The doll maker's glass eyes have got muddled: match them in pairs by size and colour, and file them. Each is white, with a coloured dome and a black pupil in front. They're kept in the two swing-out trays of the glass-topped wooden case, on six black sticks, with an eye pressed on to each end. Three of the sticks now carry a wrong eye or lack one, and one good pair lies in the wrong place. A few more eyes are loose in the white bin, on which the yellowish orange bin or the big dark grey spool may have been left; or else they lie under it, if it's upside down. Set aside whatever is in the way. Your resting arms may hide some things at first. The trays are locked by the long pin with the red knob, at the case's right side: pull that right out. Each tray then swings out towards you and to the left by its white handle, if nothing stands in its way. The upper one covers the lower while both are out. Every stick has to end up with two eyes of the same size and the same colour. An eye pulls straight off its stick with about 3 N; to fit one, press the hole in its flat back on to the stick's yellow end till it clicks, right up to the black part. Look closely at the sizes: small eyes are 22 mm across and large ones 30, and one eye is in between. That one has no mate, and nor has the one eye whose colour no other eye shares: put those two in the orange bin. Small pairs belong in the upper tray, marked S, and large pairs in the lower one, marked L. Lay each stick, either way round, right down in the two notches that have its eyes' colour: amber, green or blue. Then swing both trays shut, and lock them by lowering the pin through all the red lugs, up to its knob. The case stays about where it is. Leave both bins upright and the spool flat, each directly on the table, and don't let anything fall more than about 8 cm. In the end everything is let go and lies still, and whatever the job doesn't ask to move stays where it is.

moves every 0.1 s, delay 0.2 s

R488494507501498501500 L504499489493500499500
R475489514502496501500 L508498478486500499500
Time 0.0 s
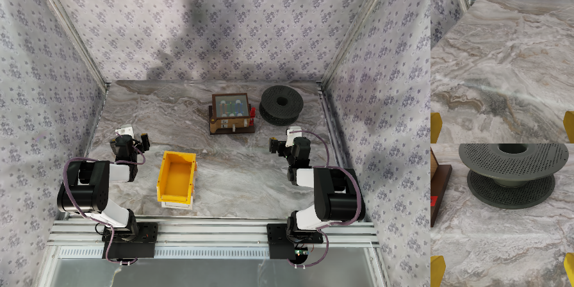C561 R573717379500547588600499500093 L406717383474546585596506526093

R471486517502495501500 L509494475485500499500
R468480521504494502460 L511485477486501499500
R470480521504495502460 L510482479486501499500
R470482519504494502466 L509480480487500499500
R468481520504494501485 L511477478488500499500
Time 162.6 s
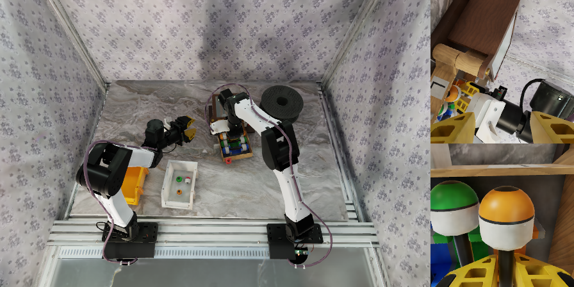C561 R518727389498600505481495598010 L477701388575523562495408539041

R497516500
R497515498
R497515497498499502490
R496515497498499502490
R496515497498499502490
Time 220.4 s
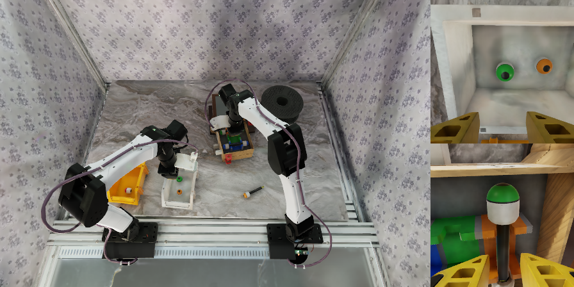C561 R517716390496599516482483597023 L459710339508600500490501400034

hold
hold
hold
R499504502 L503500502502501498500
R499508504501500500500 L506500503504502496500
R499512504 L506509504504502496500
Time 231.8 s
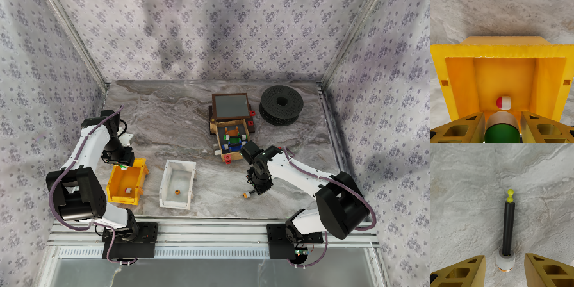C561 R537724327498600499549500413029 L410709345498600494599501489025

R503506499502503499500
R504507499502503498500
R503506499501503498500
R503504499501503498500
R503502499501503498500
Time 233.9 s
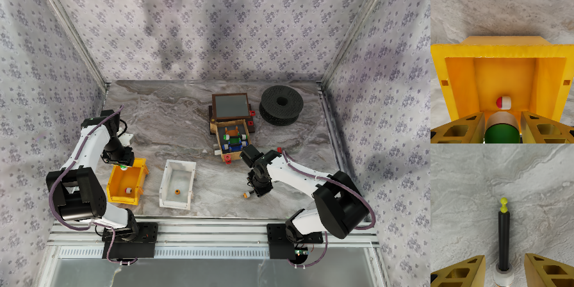C561 R538728326500600500546500411029 L410709345498600494599501489025

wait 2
R498505502501500501500 L500499502507500499490
R496510504502501501500 L500497505514501499490
R497515504 L500509506513501499490
R496518504 L500518511510500499490
R498520502500501500500 L500527514506500498490
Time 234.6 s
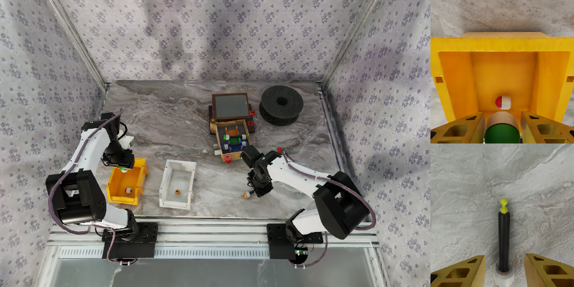C561 R538729326499600501546501411029 L410710343498600498599502488025

R500522500498501499500 L500530515505500498490
R499517500 L500529515506500498490
R498511501 L500529514506500498490
R497507502 L500528514506499498490
R498506502 L500529514505499498490
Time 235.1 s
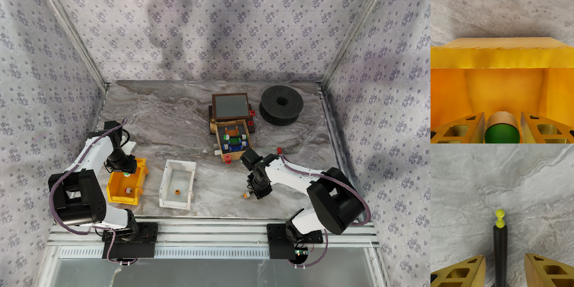C561 R539734326500600500545500411029 L410722343498600498599502488025

R499506501 L500527510503499498490
R499506501 L501525506502499498490
R499505500499501500470 L501516506502499498490
R499504500500501500470 L501509507503499498490
R500502500500501500489 L501503509504499498490
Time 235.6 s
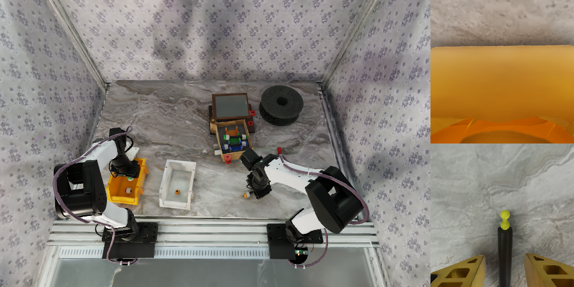C561 R538735326500600500545500411011 L410732342498600496599501487025

R500502500500500500491 L501502508504499498490
R500502499500500500491 L501502507503499498490
R500502499500500500491 L501502506503499498490
L501502505502499498514
L501501503501499499509
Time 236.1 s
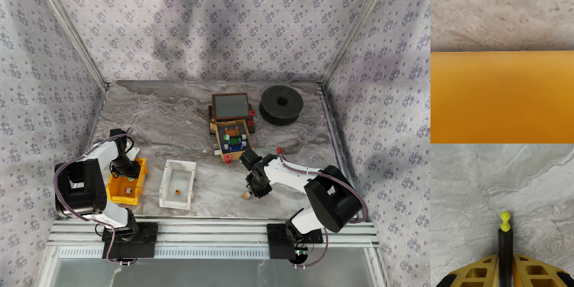C561 R538735326500600500545500411009 L410732343499600499599501488025

L501501502500500499505
hold
hold
hold
hold
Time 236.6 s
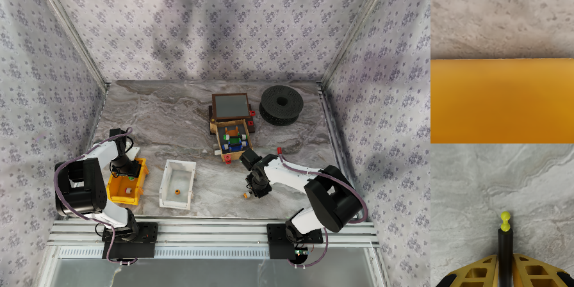C561 R538735326500600500545500411009 L410733344500600499599500488033

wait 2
R502487497499500499491
R503472495498500499491
R504471494
R500468499 L500484498
R498473501501500501491 L500470496499500500500
R499479501 L500467495
R499483500 L501465493
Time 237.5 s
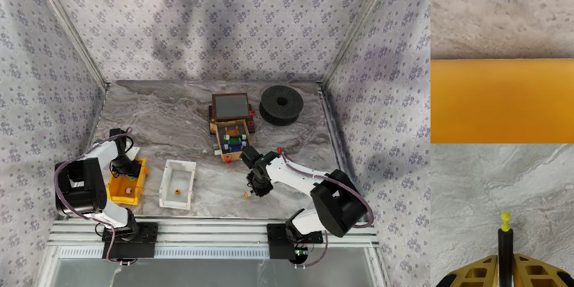C561 R538729326500600500545499411009 L410731344500600499599500488033

R500486500 L501467488
R499487500 L502467487496500500500
R499487501 L501465488
R498487501 L501465488
R498487501 L501465487
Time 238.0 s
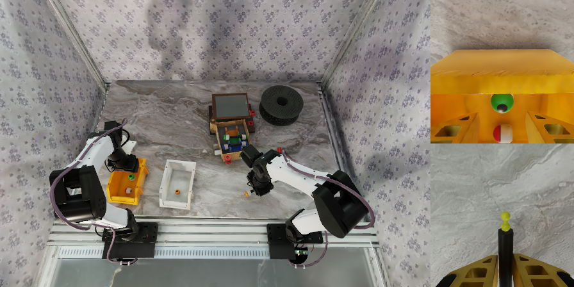C561 R539728326501600499545499411009 L410720345500600500599500488033

R498489501 L501465488499499500500
R500494500 L501465489499498500500
R501499498 L514476482499497501500
L527486475498496502500
L538495468498494502500
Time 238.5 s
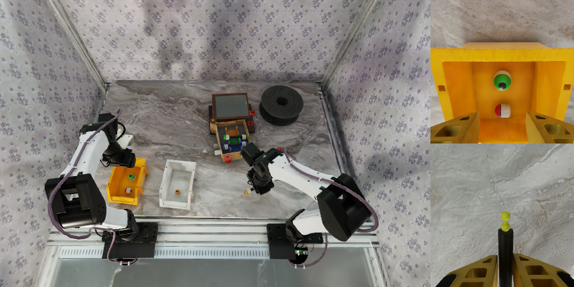C561 R538724326500600500545500411009 L410709345500600501599500490033

L529500470496494502500
L526500472497493503500
L529497475499493505500
L530496475501495505500
L531492477503495505500
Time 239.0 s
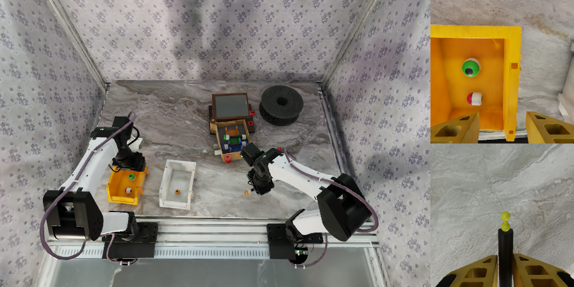C561 R538724326500600500545500411010 L425707339500600502599500490033

L528490481504493505500
L529490484505493504500
L530491484504493504500
L531491486504492504500
L534490487504493503500
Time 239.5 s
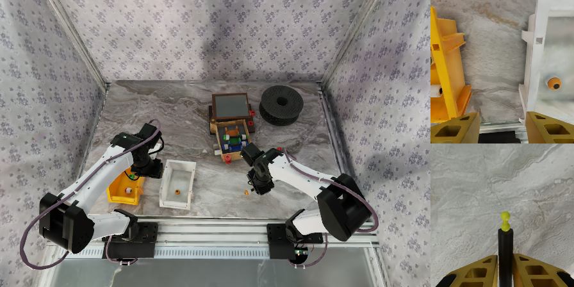C561 R538724326500600500545500411010 L441706332500600505599500488033

L521493492503493503500
L521495494503495502500
L523495496504497501500
L530494497506500500500
L529494499506500499500
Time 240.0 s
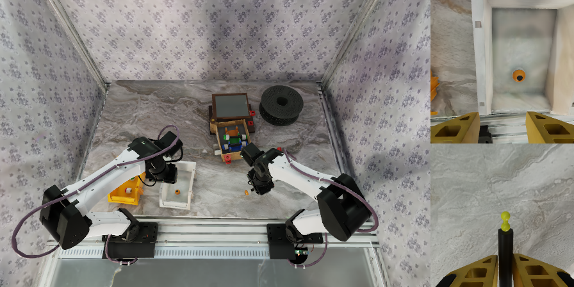C561 R538724326500600500545500411010 L455704327501600506599499489033

L520495503507499499500
L509501505506498500500
L502506504505497501500
L498510503504498502500
L496513501503499504500
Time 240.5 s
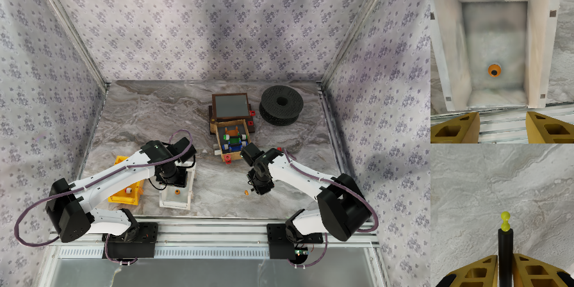C561 R538724326500600500545500411010 L462704325503600507599498487033

L495513500502499504500
L495512501503499504500
L495512500503499504500
L494512500503499504500
L495509501503500504500
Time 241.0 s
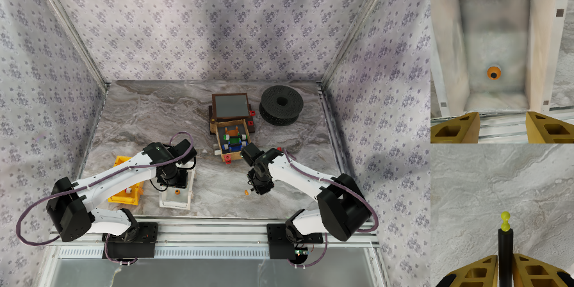C561 R538724326500600500545500411010 L462708325502600506599499488033

L495507502503500504500
L496505502503500504500
L496504502503500504500
L495504501503500503500
L495503502503500503500
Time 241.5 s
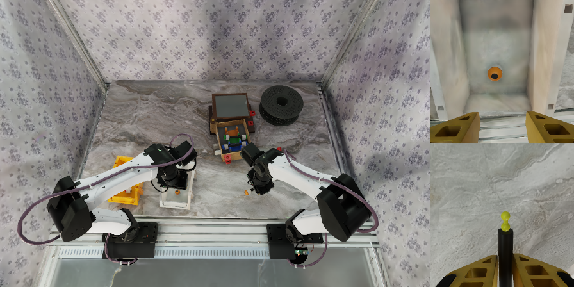C561 R538724326500600500545500411010 L461709324501600505599499488033

L496502501503499503500
L498500501503499502500
hold
hold
hold
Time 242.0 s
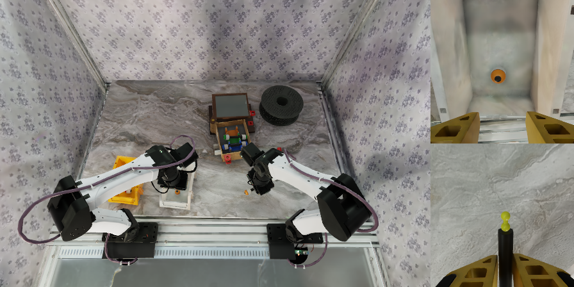C561 R538724326500600500545500411010 L461710325498600508599503488033

hold
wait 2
L492496495499501501500
L485493491499502502500
L490496495
L496501500500502501500
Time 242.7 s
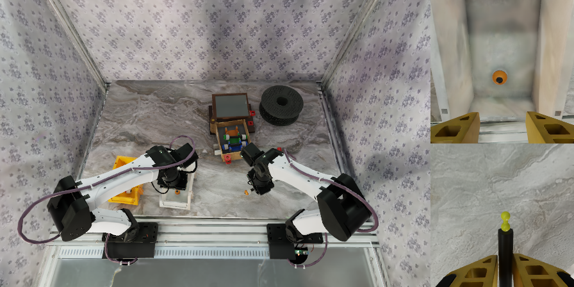C561 R538724326500600500545500411010 L460710325499600509599502489033

L501512503500502501500
L504520505501502500500
L504526505
L505527506
L505527506
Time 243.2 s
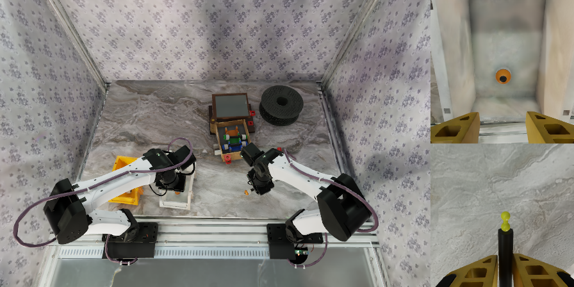C561 R538724326500600500545500411010 L459713324499600510599503489033

L505527506
L505527506
L505526506
L505518505
L504516505
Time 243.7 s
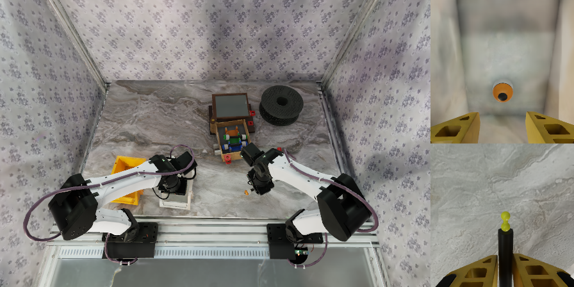C561 R538724326500600500545500411010 L459724324498600510599503488033

L503515504
L500517502
L500514501
L500512501499502501500
L500511501
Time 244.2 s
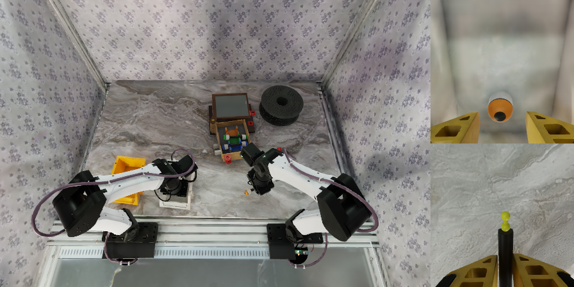C561 R538724326500600500545500411010 L459729325499599511599502488033

L498512500498502502500
L497512499497502503500
L497511499497502503500
L498509499498502502500
L498506499
